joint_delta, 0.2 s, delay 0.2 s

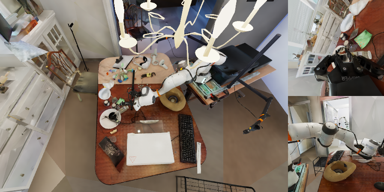R joints 20 88 -49 -45 -32 167 -23, 938 -38 151, 77 -46 -43, -57 -20 -80, 44. Camera 991 578 1195, -24 -49 -84, -90 43 0

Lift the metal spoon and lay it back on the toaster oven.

R489507507524476500525460
